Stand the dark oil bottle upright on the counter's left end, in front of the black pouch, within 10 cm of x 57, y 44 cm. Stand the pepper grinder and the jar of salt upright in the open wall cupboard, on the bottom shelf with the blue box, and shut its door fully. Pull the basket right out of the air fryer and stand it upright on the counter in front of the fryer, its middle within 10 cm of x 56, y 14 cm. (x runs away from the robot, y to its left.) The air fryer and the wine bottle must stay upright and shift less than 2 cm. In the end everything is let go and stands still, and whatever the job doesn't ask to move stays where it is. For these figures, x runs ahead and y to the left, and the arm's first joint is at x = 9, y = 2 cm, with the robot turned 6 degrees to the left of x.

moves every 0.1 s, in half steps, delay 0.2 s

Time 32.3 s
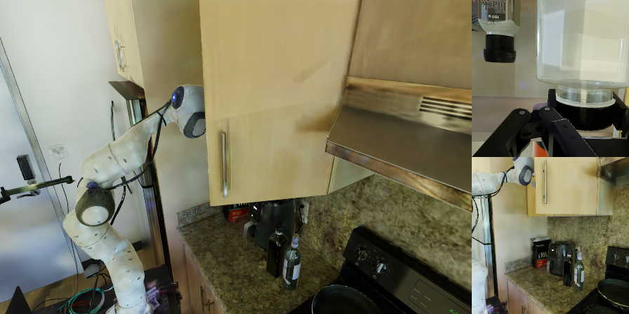C525 R527553491578521559439503579053e390613418

R598488564503498505490
R594504565
R590518564
R576520554502496502490
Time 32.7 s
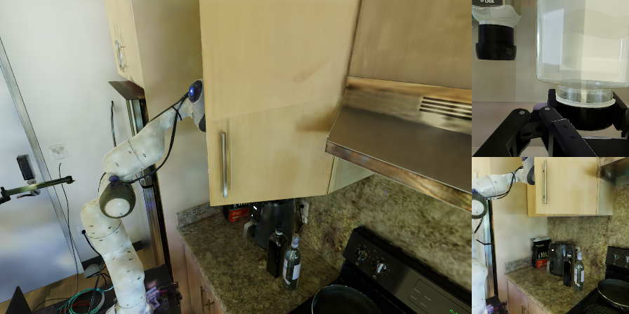C525 R538553496578522559439501579053e401614425

R564528546
R554528536
R546528527
R539524523
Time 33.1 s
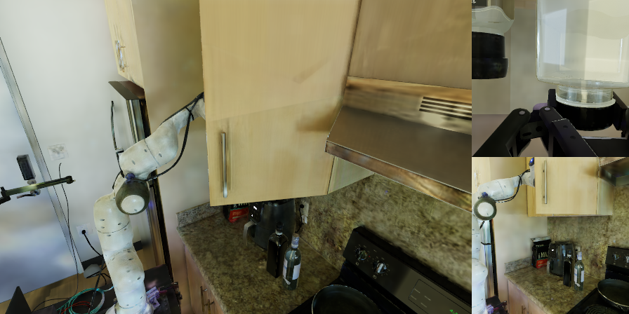C525 R547558503576523561438501578053e409616431

R532524516
R523522512
R518524509
R514526507
